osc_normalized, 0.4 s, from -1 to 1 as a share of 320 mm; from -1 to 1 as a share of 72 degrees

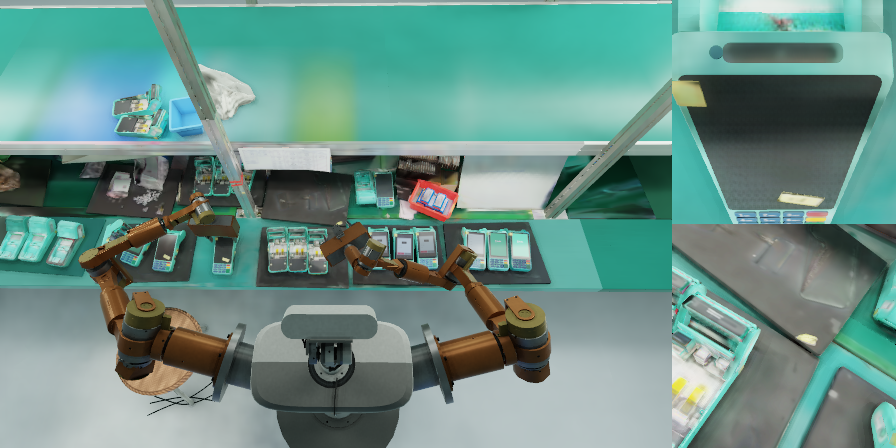R 440 0 175, 73 27 -62, 49 -85 21, 84. L 458 432 61, -2 0 -100, -3 -100 1, 84. Camera -137 -21 1327, 46 2 -89, 1 -100 -1

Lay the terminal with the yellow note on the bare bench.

[0.000, 0.000, 0.000, 0.000, 0.000, 0.000, -1.00, 0.007, 0.000, 0.100, 0.000, 0.000, 0.000, -1.00]
